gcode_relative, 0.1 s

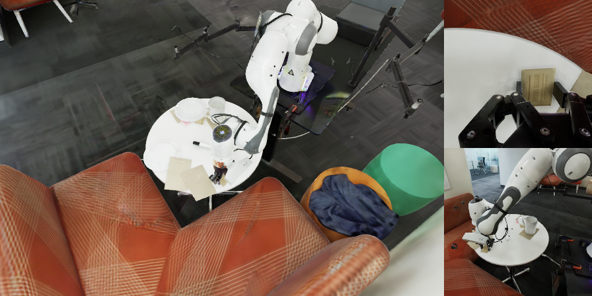R 689 59 10, 1 0 -100, 100 -4 1, 48. Camera 1084 396 1027, -43 -36 -83, -64 77 -1

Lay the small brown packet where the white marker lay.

G91 G1 X0.0 Y0.0 Z0.0 A0.0 B0.0 C0.0 S8.0
